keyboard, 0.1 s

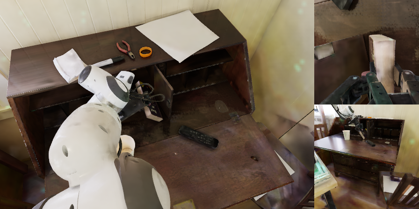R -47 760 492, 54 83 16, -79 56 -23, 31. Camera 837, 0 83 56, 100 0 0

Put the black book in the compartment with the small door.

> a2 f3 z14
